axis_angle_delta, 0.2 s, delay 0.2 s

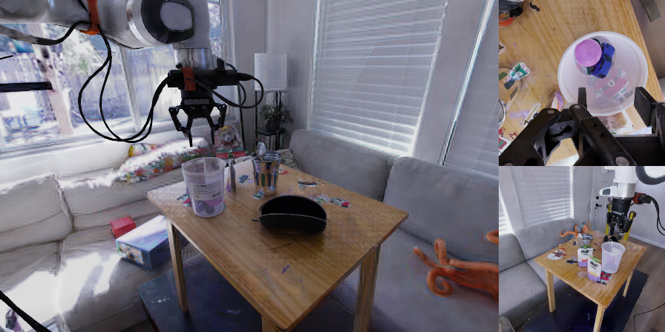R 490 82 204, 1 0 -100, -86 51 -1, 52. Camera 133 -456 400, 64 66 -39, 71 -71 -2

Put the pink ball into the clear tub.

position: 0.1 0.0 0.2; rotation: -0.77 0.53 0.35 0.2; gripper: 5.2
